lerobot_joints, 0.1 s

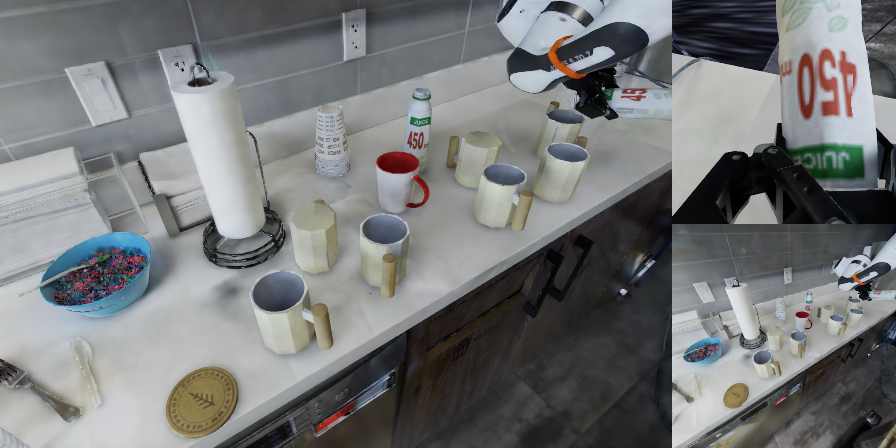R joints -12 42 -12 -73 -44 97 -27, 569 -428 149, -46 -66 -60, -44 75 -49, 57. Camera 187 505 521, 67 -36 -65, -51 -86 -5
{"j1.pos": -12.2, "j2.pos": 41.9, "j3.pos": -12.0, "j4.pos": -73.4, "j5.pos": -43.7, "j6.pos": 96.9, "j7.pos": -26.8, "grip.pos": 66}

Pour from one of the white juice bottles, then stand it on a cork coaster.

{"j1.pos": -12.4, "j2.pos": 41.8, "j3.pos": -11.9, "j4.pos": -73.4, "j5.pos": -43.5, "j6.pos": 97.0, "j7.pos": -26.5, "grip.pos": 20}
